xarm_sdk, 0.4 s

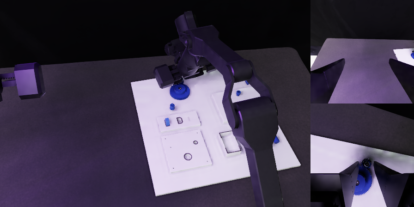R 552 -145 32, 36 12 -92, 32 -95 0, 29. L 348 254 286, 78 2 -62, 3 -100 0, 86. Camera -106 -10 735, 63 -5 -78, -10 -100 -1
right.set_servo_cartesian([551.7, -145.3, 32.0, -180.0, -22.6, 18.8])
right.set_gripper_position(291)
left.set_servo_cartesian([347.8, 254.3, 286.4, 180.0, -51.5, 1.6])
left.set_gripper_position(850)

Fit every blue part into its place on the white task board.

right.set_servo_cartesian([551.2, -147.0, 51.6, -180.0, -22.7, 18.8])
right.set_gripper_position(298)
left.set_servo_cartesian([347.8, 254.3, 286.6, 179.9, -51.5, 1.7])
